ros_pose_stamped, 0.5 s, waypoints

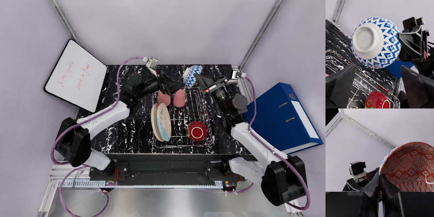R 325 -133 372, 80 48 36, 50 -20 -84, 4. L 323 -48 336, 44 -89 13, -77 -30 56, 77. Camera -120 11 854, 51 1 -86, 0 -100 -1
right_pose: {position: {x: 0.3249, y: -0.1334, z: 0.3719}, orientation: {x: -0.540, y: 0.165, z: -0.555, w: 0.611}}
right_gripper: {position: 0.0039}
left_pose: {position: {x: 0.3233, y: -0.0481, z: 0.3363}, orientation: {x: 0.639, y: -0.166, z: 0.495, w: 0.566}}
left_gripper: {position: 0.0770}

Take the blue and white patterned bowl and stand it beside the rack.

right_pose: {position: {x: 0.3178, y: -0.1599, z: 0.3221}, orientation: {x: -0.653, y: 0.095, z: -0.558, w: 0.503}}
right_gripper: {position: 0.0000}
left_pose: {position: {x: 0.2805, y: -0.0788, z: 0.2739}, orientation: {x: 0.734, y: -0.151, z: 0.499, w: 0.436}}
left_gripper: {position: 0.0783}
